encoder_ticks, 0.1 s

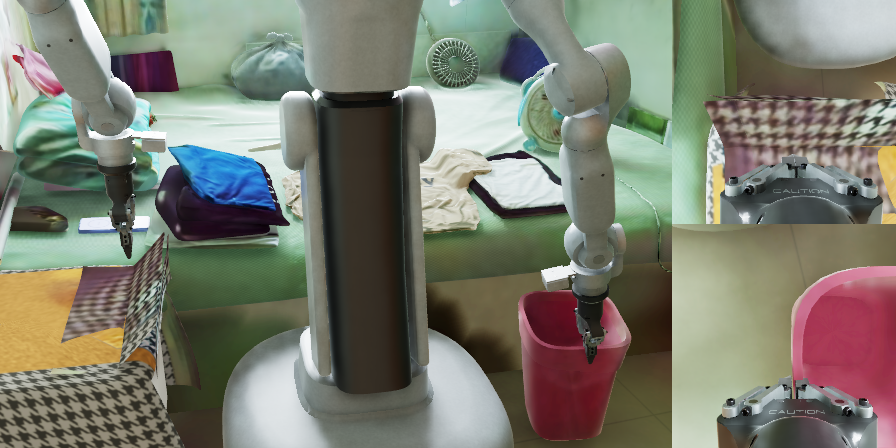R joints -98 71 38 51 -73 6 -12, -115 -484 273, 7 -19 -98, 98 -16 10, 4. L joints 138 -30 -47 -112 29 11 34, 23 437 531, 0 0 -100, -100 1 0, 0. Camera -1239 250 1149, 90 -15 -42, -17 -99 0
934,2860,2485,2632,1219,2121,1916,4,3622,1705,1516,770,2382,2176,2433,0

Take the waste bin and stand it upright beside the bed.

951,2857,2471,2607,1223,2117,1926,0,3622,1705,1516,770,2382,2176,2433,0
